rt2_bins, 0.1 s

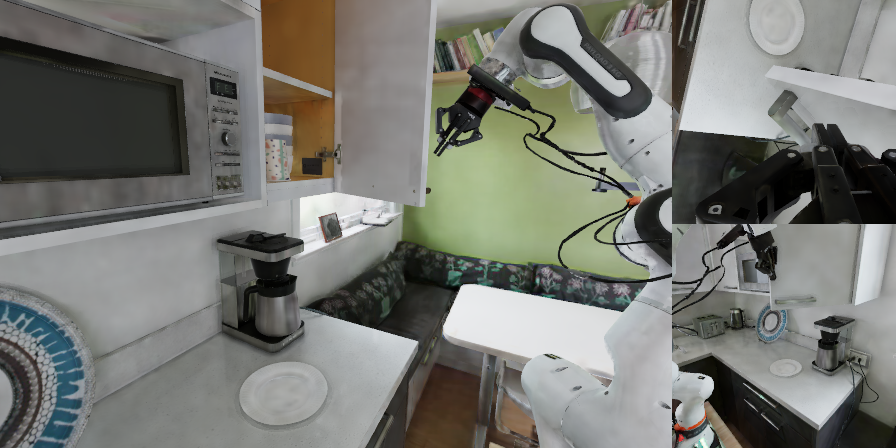R 331 -218 632, 48 23 -84, 79 31 54, 1. Camera 113 601 613, 52 -83 -20, -85 -53 1

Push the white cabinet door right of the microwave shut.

0 134 133 127 131 128 128 251
